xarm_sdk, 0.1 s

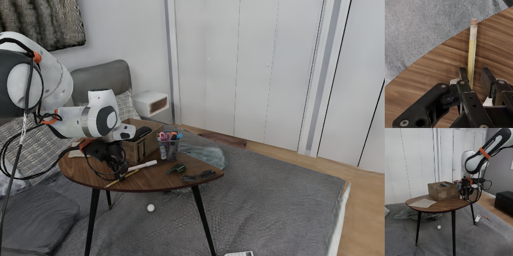R 556 137 14, 5 -5 -100, 28 96 -3, 25. Camera -92 -462 584, 83 38 -40, 41 -91 -1
arm.set_servo_cartesian([555.5, 136.5, 13.6, -178.2, 3.4, 164.0])
arm.set_gripper_position(240)

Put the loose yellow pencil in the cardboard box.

arm.set_servo_cartesian([559.4, 135.6, 10.7, -179.8, 3.8, 163.8])
arm.set_gripper_position(241)
